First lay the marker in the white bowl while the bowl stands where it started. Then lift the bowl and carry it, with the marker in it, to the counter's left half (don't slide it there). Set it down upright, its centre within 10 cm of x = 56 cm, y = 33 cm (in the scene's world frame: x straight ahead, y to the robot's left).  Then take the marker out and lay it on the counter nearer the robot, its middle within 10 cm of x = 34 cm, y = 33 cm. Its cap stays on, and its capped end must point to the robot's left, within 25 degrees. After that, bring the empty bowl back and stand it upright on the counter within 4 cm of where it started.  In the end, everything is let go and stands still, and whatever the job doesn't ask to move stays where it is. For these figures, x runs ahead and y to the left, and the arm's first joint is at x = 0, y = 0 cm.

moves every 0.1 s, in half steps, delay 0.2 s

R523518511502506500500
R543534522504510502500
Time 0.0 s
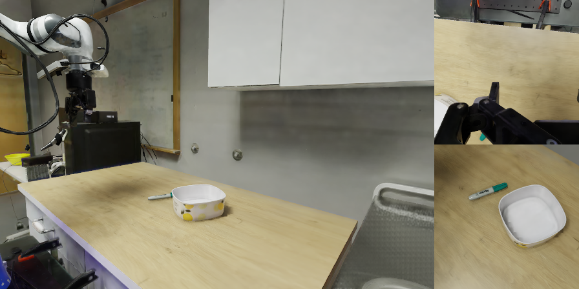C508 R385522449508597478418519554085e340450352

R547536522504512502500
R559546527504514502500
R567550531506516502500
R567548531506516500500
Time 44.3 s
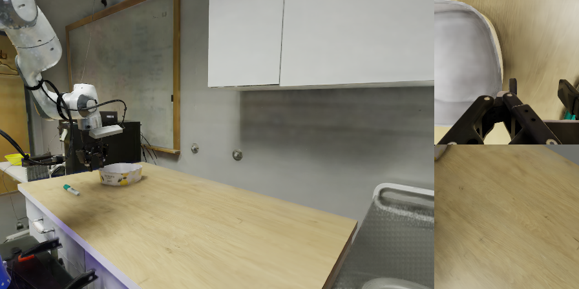C508 R370572505505600508457510410049e365448397

R523504531496484502500
R519504527496486502500
R517504523496488504500
R515504519496488504500
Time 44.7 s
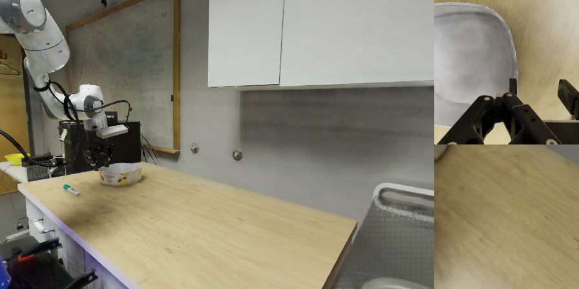C508 R374572509505599509461510408049e367449399

R515502519496488504500
R515502519496488502500
R513504517496490502500
R509504512494490502500
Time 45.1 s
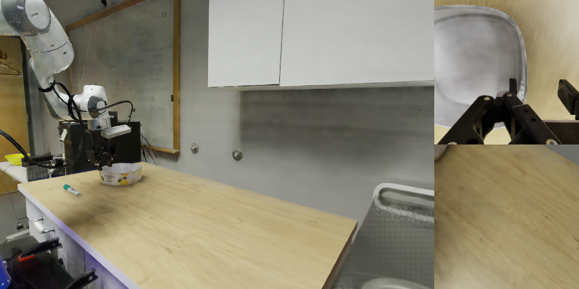C508 R376572511504599510464511408049e369449401

R504504508494492504500
R502504506494492504500
R502504506494492504500
R500504504494494504500
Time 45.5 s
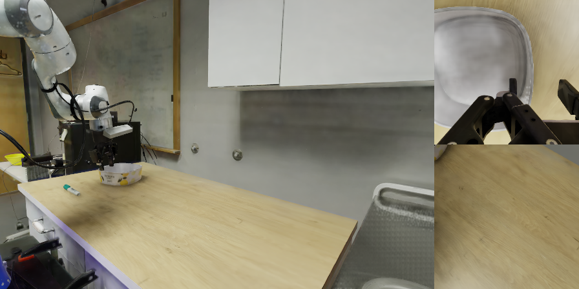C508 R377572512504599510465511407049e370450402

R500502504496496504500
R498502504
R496502502
R494500500
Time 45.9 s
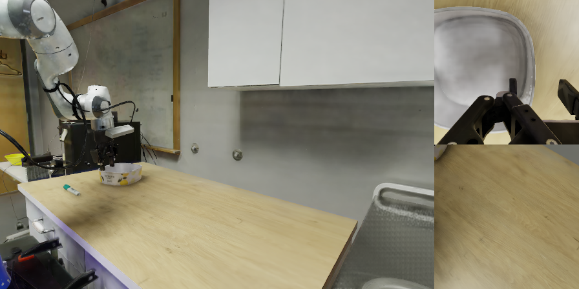C508 R378573513504600508467509406049e371450403

R494498498
R494498498
R496498498
R498498498
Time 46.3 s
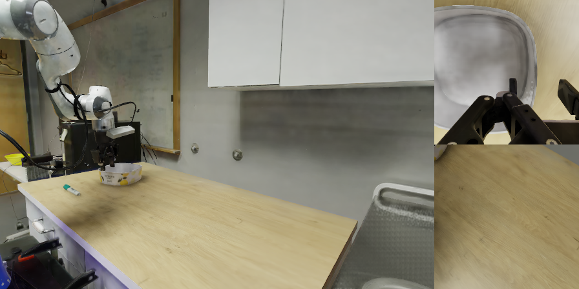C508 R378573513503600508468508406049e372451404

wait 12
R502514500500498498500
R502528502
R504540502500496498500
R504544508
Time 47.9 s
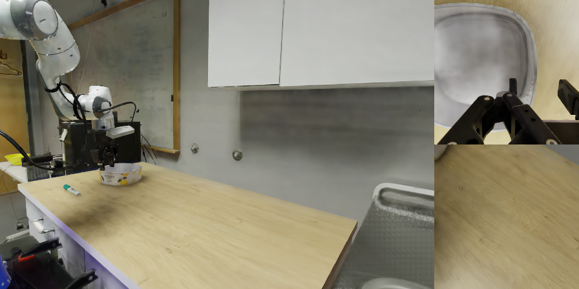C508 R377573513502600508467508406049e372451404

R507546512
R507544516
R507540518504496498500
R507538518
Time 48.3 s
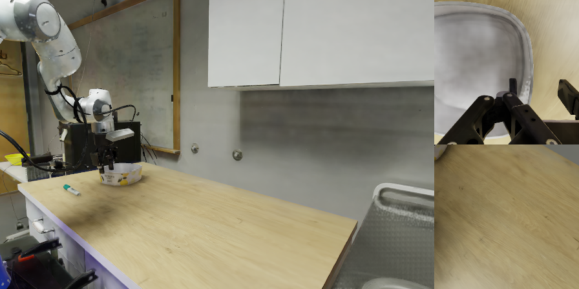C508 R377577512502600507469507405049e373451405

R505536518
R505534516
R505528516
R503524516
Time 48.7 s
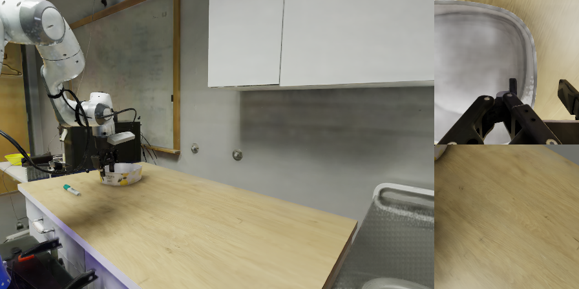C508 R378580512502600507470507405049e374453407

R503520516
R503518514
R503516514
R503516514
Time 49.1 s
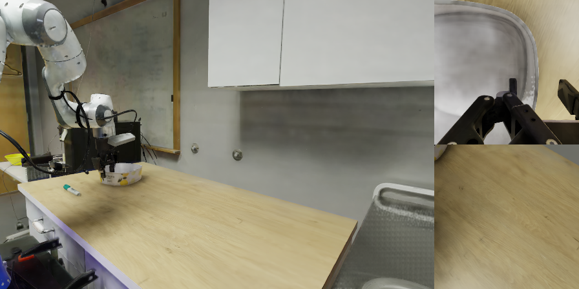C508 R378581512502600507471507405049e375453408

R501516512
R498512510
R498506506
R498500506
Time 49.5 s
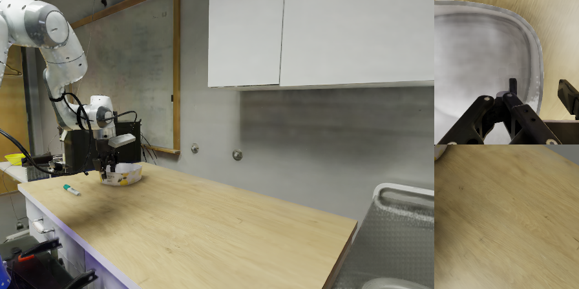C508 R378582513503600508471508405049e376454409

R500496504
R502494504
R502496502
hold
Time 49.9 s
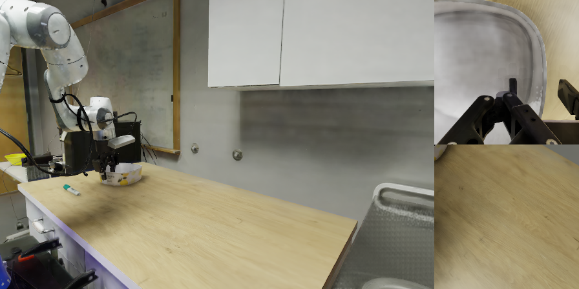C508 R378584514503600508470509405049e376454410

hold
hold
hold
hold
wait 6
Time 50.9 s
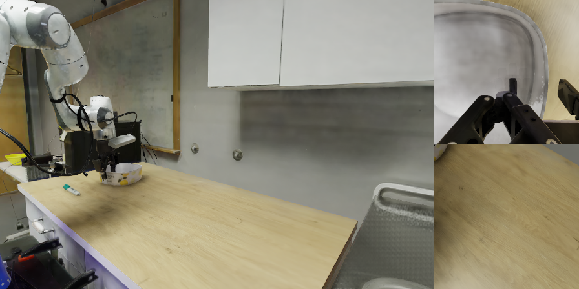C508 R378583514503600509470509405049e376454410

hold
R500498500500500500460
R500498500500500500460
R500498500500500500460
R500498500500500500464
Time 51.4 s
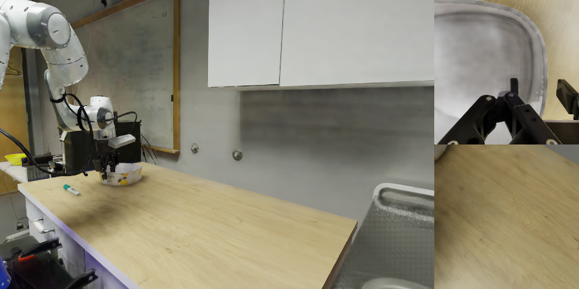C508 R378583514503600508470509405046e376454410

R500498500500500500473
R498498500500500500482
R500476498500500500491
R500454498
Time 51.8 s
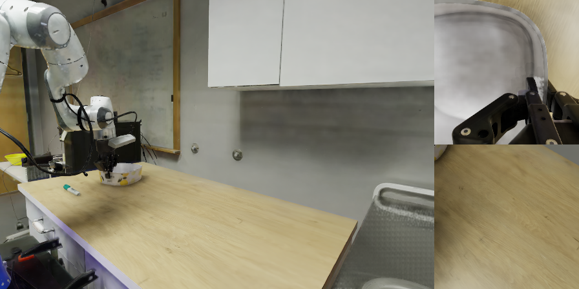C508 R378583514503600508470509405007e376454409

R510430492
R515410483
R515424483
R511446483
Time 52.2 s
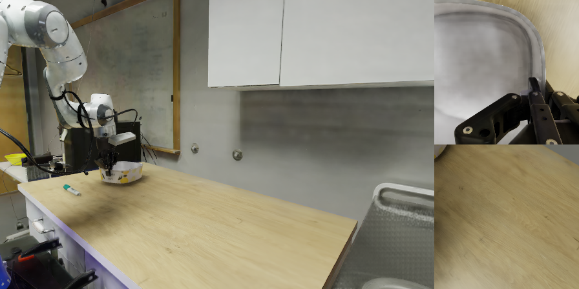C508 R379579514503600507469508405005e375453408

R503470488
R497488488
R498494490
R500494490
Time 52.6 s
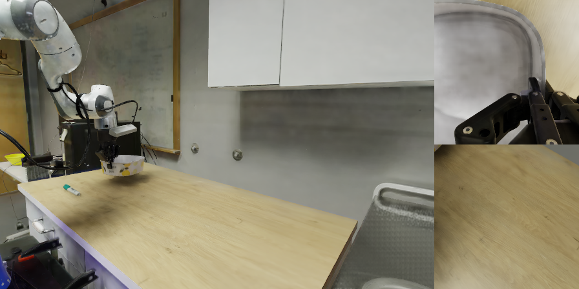C508 R381572513504600507469508405005e372451404

R500492492
R502492494
R500492496
R500496500
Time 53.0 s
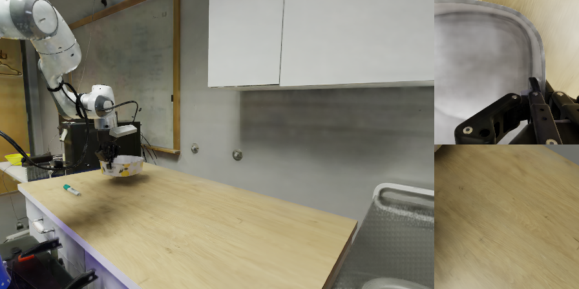C508 R380572512503600507470508405005e372451403

hold
R500500504
R500502504
R500502504
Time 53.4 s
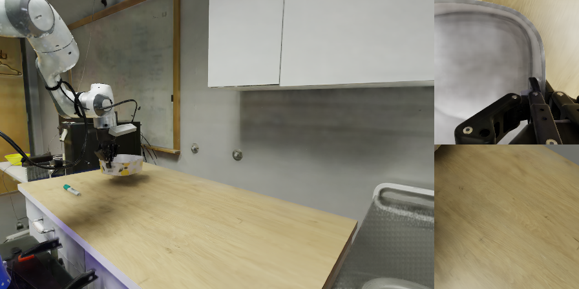C508 R380571512503600508470508405005e371450402

R500502504
hold
hold
hold
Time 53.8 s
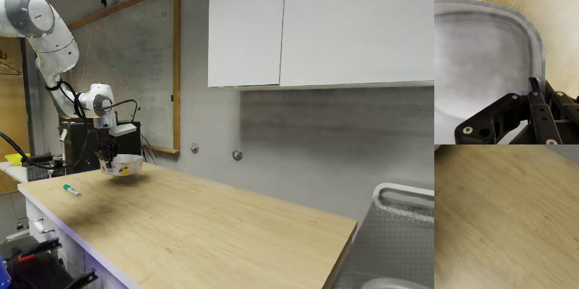C508 R380571512503600508470509405005e371450402

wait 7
R523502483500506502496
R546502464500512502496
R550500460500512500496
R562496447500516498496
R565490437500518496496
R563488435500518496496
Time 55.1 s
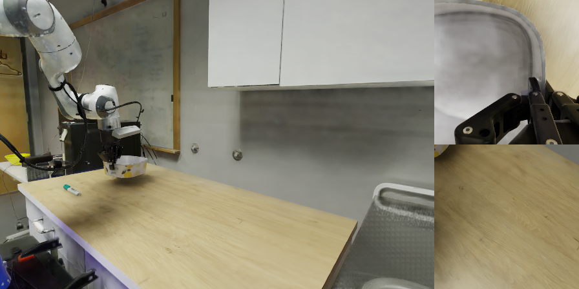C508 R386572509501600508465508407005e372450401

R567486429500518496496
R569486427502518496496
R567486427502518496496
R569486425500518496496
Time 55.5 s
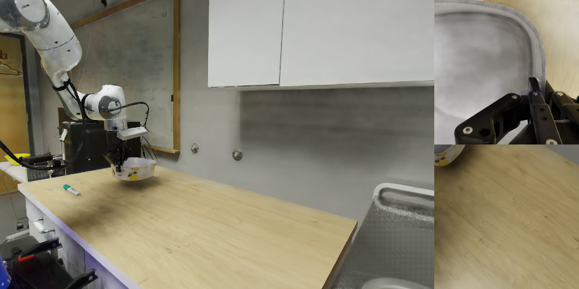C508 R396573502502600507456507411005e371448397

R569486425500520496496
R565488429500518496496
R565488429502520496496
R565488429502520498496
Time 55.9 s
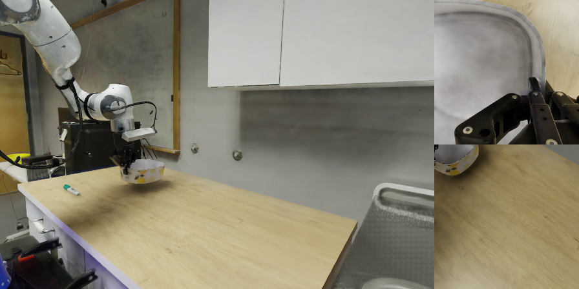C508 R406572494503600507448507415005e369447393

R563488431500518498496
R565488431500518498496
R565488431500520496496
R561488433500518498496
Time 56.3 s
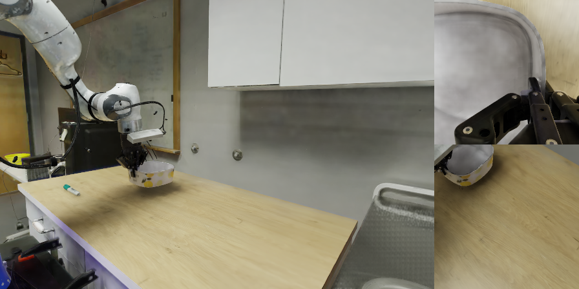C508 R418572483504600507438508422005e368446389

R563488433500518498496
R565488431500520498496
R561490435500518498496
R561490433500520498496
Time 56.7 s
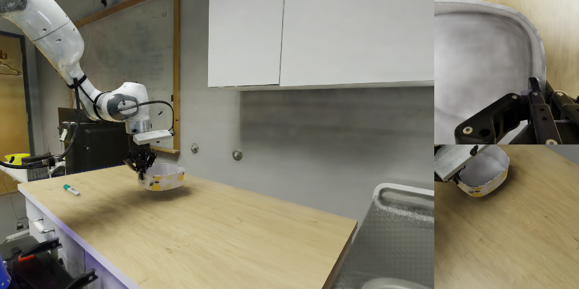C508 R429572474505600506430508429005e368446387

R563490433500520498496
R561490435500518498496
R563490435500518498496
R563492433500518498496
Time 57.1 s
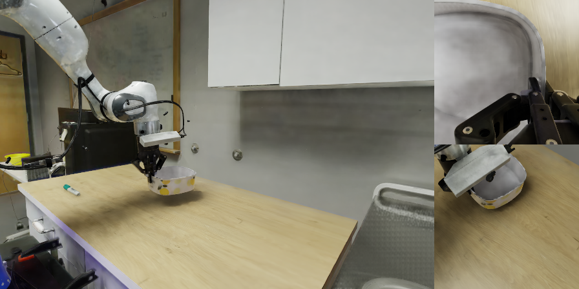C508 R438572467505600505423508436005e369445386

R561494437500518498496
R563500437500518498496
R567506439500518498496
R566512443498518498496
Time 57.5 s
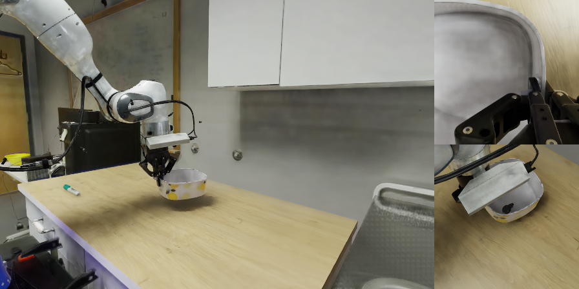C508 R450572456506600505416508446005e371445384

R556528453498514498496
R545536468496508498496
R535540478496504498496
R527538485496504498496
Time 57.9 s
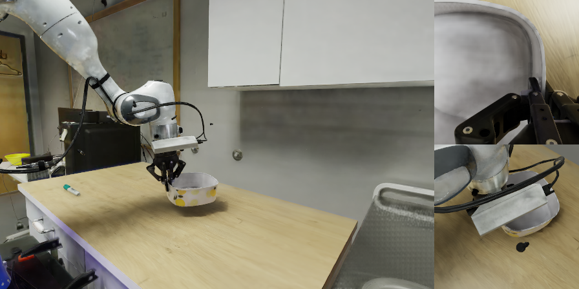C508 R459573447507600506411509455005e374446384

R525530487
R524524489
R522518489
R518516493
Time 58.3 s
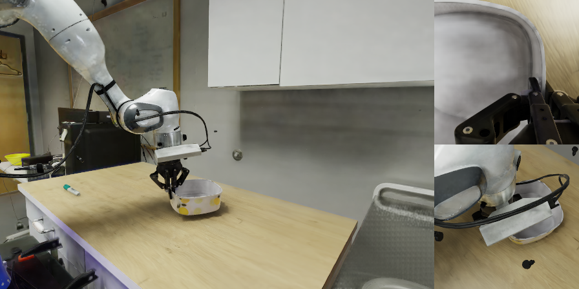C508 R462579445507600505410509457005e378447385

R514516495
R512518497
R512516497
R510512498
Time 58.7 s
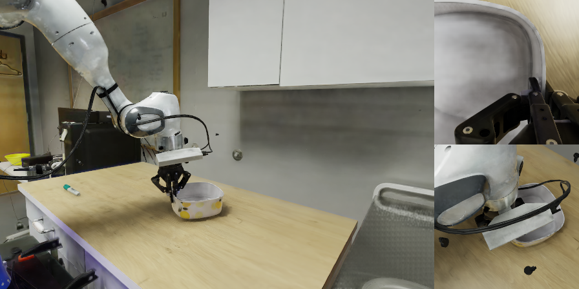C508 R463581444507600505410509457005e380447386

R510508498
R510504496
R510504496
R510504496
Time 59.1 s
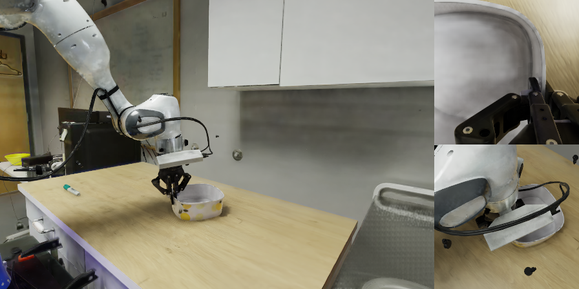C508 R463583444507600505410509457005e382448386

R508504496
R508502498
R504502500
hold
hold
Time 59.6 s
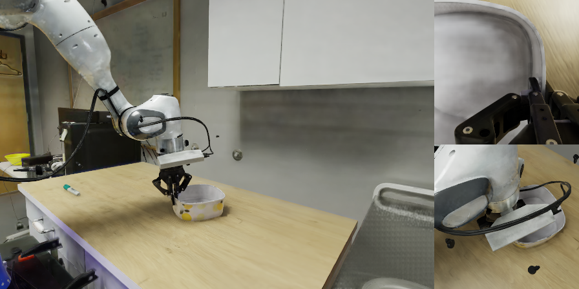C508 R464583444508600504411509456005e382448387

hold
hold
hold
hold
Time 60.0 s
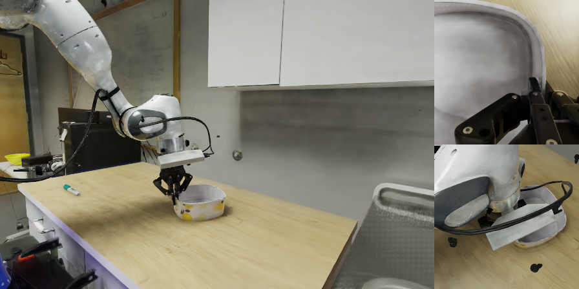C508 R464583444508600504410509457005e382448387

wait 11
R498500500500502502540
R498500498500502502540
R494458498500502500540
R496414498502500498540
R494372498502500498540
